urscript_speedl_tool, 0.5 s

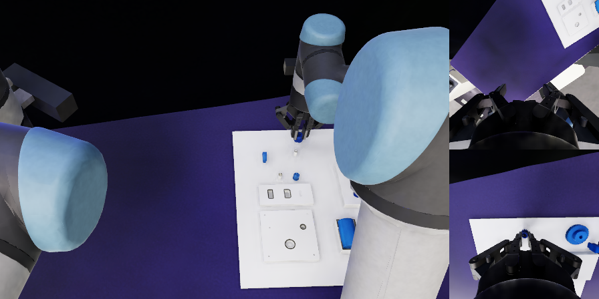R 175 754 607, 0 100 1, 100 0 2, 14. L -250 486 281, -2 100 1, 85 2 -53, 85. Camera 803, 0 81 59, 100 0 0

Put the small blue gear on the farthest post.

speedl(in_tool([-0.001, 0.001, 0.009, 0.00, 0.00, 0.00]), a=5) # right
rq_move(243) # right
speedl(in_tool([0.000, 0.000, 0.000, 0.00, 0.00, 0.00]), a=5) # left
rq_move(0) # left
